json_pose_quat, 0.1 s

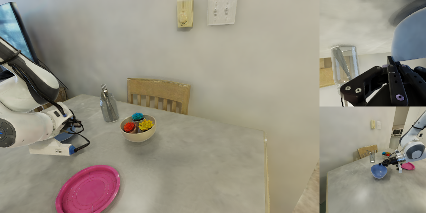R 610 178 77, 73 50 -47, -48 86 17, 3. Camera 288 -466 428, 76 46 -45, 49 -87 -7
{"arm": {"position": [0.610, 0.178, 0.077], "rotation": [0.476, -0.171, 0.839, 0.201], "gripper": 0.003}}

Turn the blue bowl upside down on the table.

{"arm": {"position": [0.608, 0.180, 0.088], "rotation": [0.464, -0.128, 0.844, 0.236], "gripper": 0.000}}
